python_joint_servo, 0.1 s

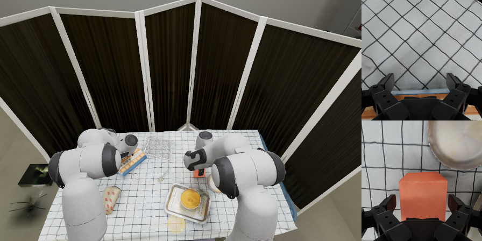R joints 4 21 5 -132 -3 153 53, 519 -162 56, 0 0 -100, -100 -6 0, 85. L joints 10 34 -2 -117 67 161 -144, 628 328 33, 31 32 -90, 71 -71 -1, 85. Camera -102 -3 1133, 69 -3 -72, -1 -100 3
right.servo_j([0.073, 0.365, 0.087, -2.303, -0.052, 2.667, 0.929])
right.gripper.move(0.085)
left.servo_j([0.176, 0.592, -0.043, -2.047, 1.171, 2.817, -2.517])
left.gripper.move(0.085)

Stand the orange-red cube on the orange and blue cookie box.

right.servo_j([0.073, 0.365, 0.087, -2.303, -0.054, 2.667, 0.930])
right.gripper.move(0.045)
left.servo_j([0.198, 0.508, -0.081, -2.202, 1.165, 2.922, -2.353])
